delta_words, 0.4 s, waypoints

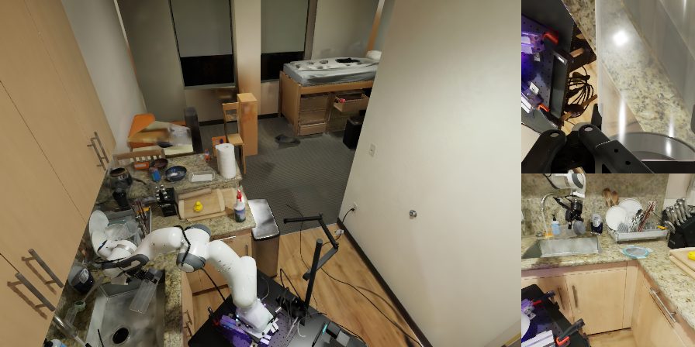R -604 1307 764, 50 86 -4, -81 49 33, 74. Camera 1614, 0 59 81, 100 0 0

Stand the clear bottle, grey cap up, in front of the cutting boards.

R right 68 up 71 away 147 tipaway 29 ccw 3 tipright 5 close 40
